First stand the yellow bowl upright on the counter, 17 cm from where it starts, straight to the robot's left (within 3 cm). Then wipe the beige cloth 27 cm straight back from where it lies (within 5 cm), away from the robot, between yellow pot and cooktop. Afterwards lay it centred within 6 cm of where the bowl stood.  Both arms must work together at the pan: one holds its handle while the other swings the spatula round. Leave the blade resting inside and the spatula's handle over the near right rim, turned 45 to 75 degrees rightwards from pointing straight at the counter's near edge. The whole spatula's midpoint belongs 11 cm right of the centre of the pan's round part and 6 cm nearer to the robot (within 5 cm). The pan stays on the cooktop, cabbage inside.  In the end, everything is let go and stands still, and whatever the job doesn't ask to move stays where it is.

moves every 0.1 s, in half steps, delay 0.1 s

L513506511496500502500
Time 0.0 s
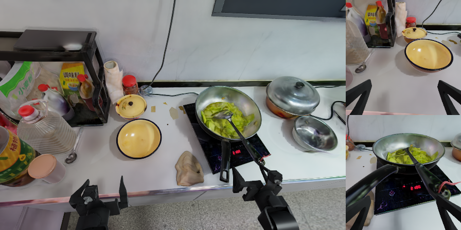C555 R577637293491534593600500510099e601650178 L458640280487536592599502513099e461650165

L526510527490500503500
L544514546485504505487
L558512562484504502487
L560516562482504502494
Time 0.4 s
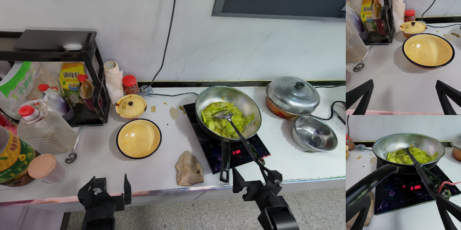C555 R577637293491534593600500510099e601650178 L464643287486547587599508511085e464650173

L563518560482504504492
L561522560479504506492
L564522562480504504495
L564520562482504504491
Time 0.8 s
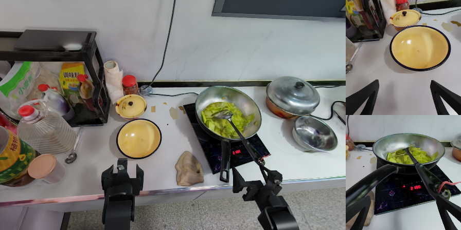C555 R577637293491534593600500510099e601650178 L473647296485557581599514509077e467650185

L564520562480504504491e516480586
L563522560477504506495e512476586
L560518562479506508491
L561520560479504506491
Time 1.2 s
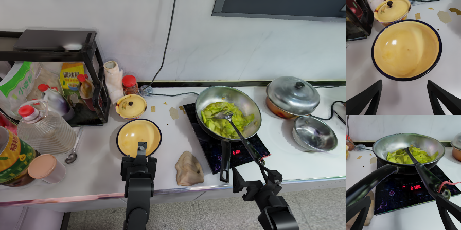C555 R577637293491534593600500510099e601650178 L482651306484568572598519505064e471646200

L567522559479504506495
L563520556479504506492e518460582
L554516547484504504492e507460575
L542512540487506507495
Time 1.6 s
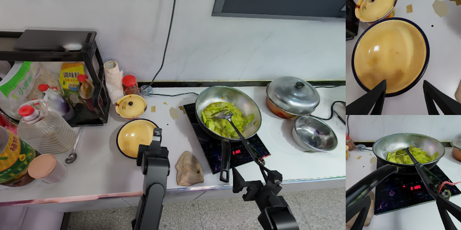C555 R577637293491534593600500510099e601650178 L493654316483576563597522500049e475641213

L531514531487502505500
L534512525488502503500
L532502521494502501500e505476537
L524498518496502502500e495476534
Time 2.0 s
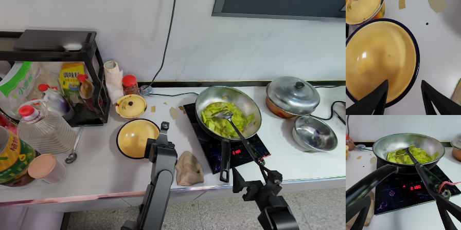C555 R577637293491534593600500510099e601650178 L497657319481580557597524499049e476636221

L517500516496504504500
L506502517
L508502517496500502500
L514500517496500502500e497476530
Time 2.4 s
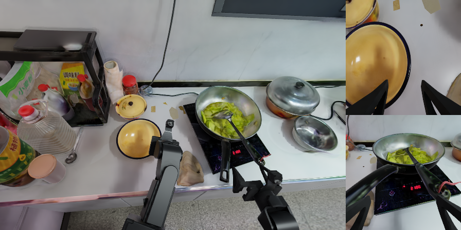C555 R577637293491534593600500510099e601650178 L499659321481581555597525496049e477633225

L514496517496500502500e493474531
L509490515499504506500
L499496510
L496500504
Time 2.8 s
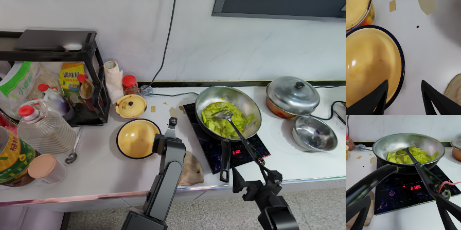C555 R577637293491534593600500510099e601650178 L502658323482582554597525495049e476631228

L496500504
L496498504
L496498504
L495498506
L495496506
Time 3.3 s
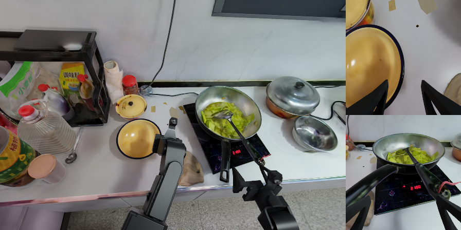C555 R577637293491534593600500510099e601650178 L502658323481582554597525495049e476631228

L498496504
hold
hold
hold
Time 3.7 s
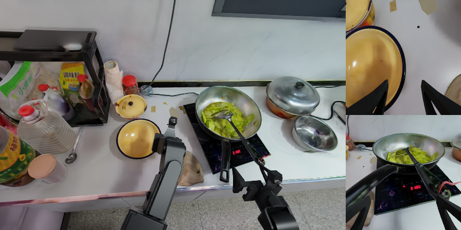C555 R577637293491534593600500510099e601650178 L502658323481582554597526495049e476630229

L498506504500500500494
L495512508500500500494
L488524517498498500491
L486534523498498500495
L485538527498498500491
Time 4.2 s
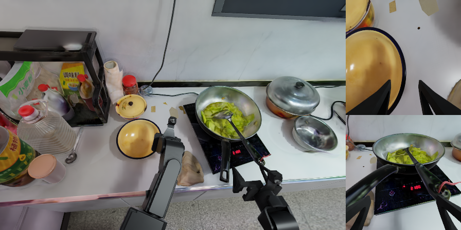C555 R577637293491534593600500510099e601650178 L500662328481581555596526495036e476628231

L490540523496500500494e496476526
L497528512e494480522
L493514509
L491514509
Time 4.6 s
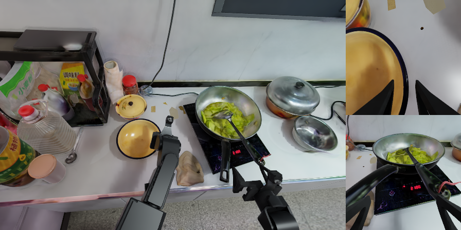C555 R577637293491534593600500510099e601650178 L499666330482582554597525495032e475625234

L496514504498498500468
L500508500498498500468
L506500501500500498482
L508498501
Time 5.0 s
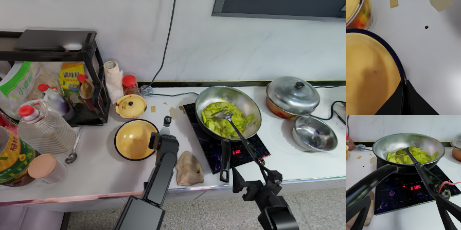C555 R577637293491534593600500510099e601650178 L497668331480582553596526496005e475625234

L508496501
L508496501
L506484501
L504472500
L502460502
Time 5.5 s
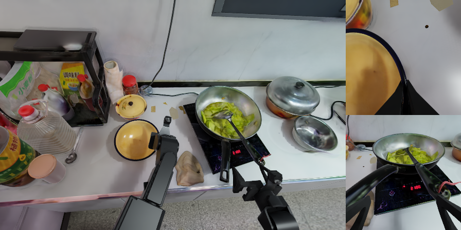C555 R577637293491534593600500510099e601650178 L498668330480583551597525495005e475624234

L497450508e477490508
L493462507e479490508
L489472511507502507496
L497476510506500505496
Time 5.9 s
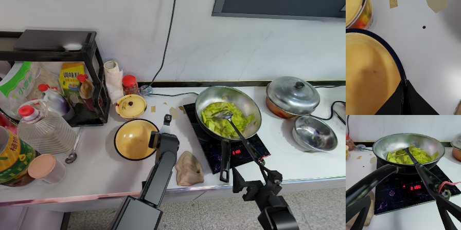C555 R577637293491534593600500510099e601650178 L498665329482584551597524495005e473624235

L501478510506502503496
L501478510506502503496
L501478510506502503496
L499482510
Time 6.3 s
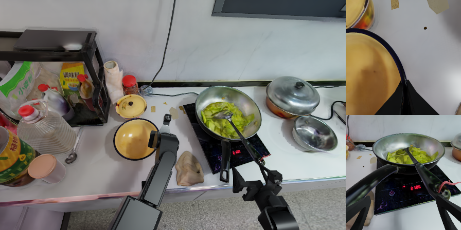C555 R577637293491534593600500510099e601650178 L498663330481583552597525495005e473624235

L497490506
L498496502
hold
hold
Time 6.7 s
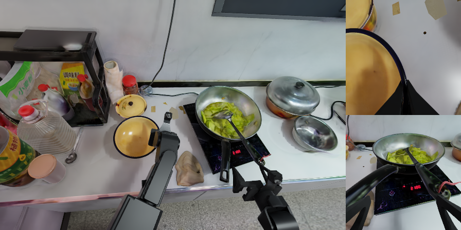C555 R577637293491534593600500510099e601650178 L497661331481582554597525495005e471623235

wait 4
L482502496
L466502495
L438506492
L427516487
L429518483496496496496
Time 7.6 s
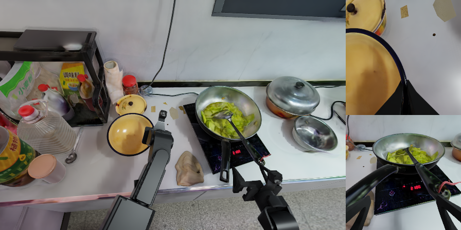C555 R577637293491534593600500510099e601650178 L488659332480581556596527495005e466623234

L432522479496496496496
L436522480
L433518482
L427518483
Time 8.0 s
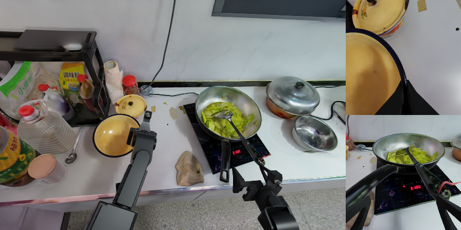C555 R577637293491534593600500510099e601650178 L474660330480581555596527495005e457624231

L431518483
L441520484
L461520484
L473526485
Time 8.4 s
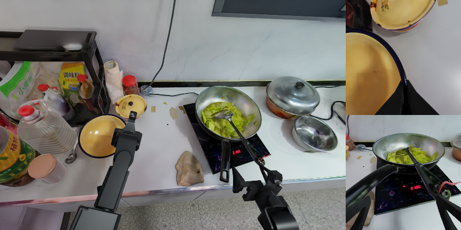C555 R577637293491534593600500510099e601650178 L462660329479581555596528496005e450624228

L481532486
L479538486496500496496
L475538486494498497496
L478540482492496497496
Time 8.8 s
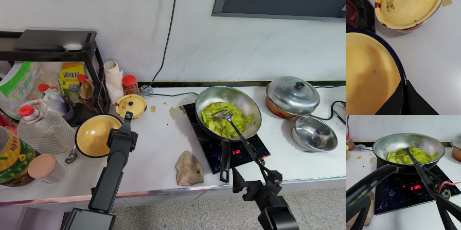C555 R577637293491534593600500510099e601650178 L459661329480580557596527495005e448623227

L481538484492496495496
L487540485494498495496
L489540485494498497496
L490544483494496497496
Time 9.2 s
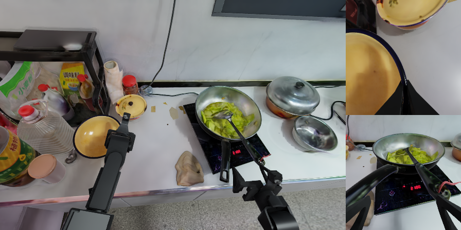C555 R577637293491534593600500510099e601650178 L458663329481580557596527495005e447623226

L492540483494496497496
L494536481492498497496
L496532484492498497496
L495528485494498497496
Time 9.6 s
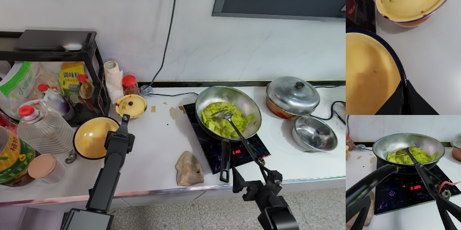C555 R577637293491534593600500510099e601650178 L457664329480580556596527495005e447624226

L495528485494498497496
L495526485494498497496
L497524488496498498496
L497514492
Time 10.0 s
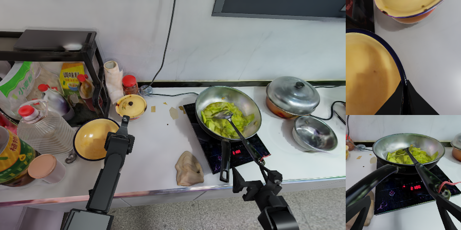C555 R577637293491534593600500510099e601650178 L457667328480581555596526495005e447624226

L498504498
hold
hold
hold
L500498500500500498526
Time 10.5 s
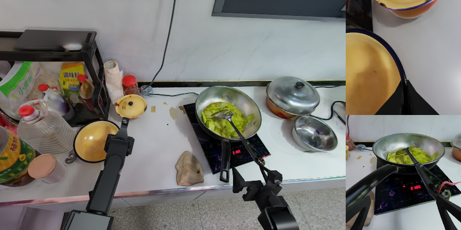C555 R577637293491534593600500510099e601650178 L456668327481582554597526495007e447625225

L500500500500500498526
L500500500500500500521
hold
L504500500
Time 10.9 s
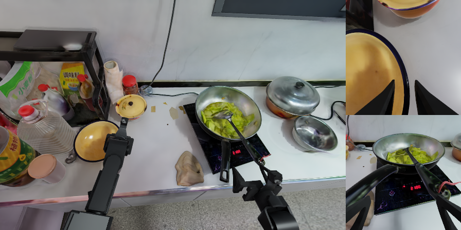C555 R577637293491534593600500510099e601650178 L456668327481582554597526496029e447625225

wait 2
L507488491
L510472483
L527458468504502498500
L539462453507500495500
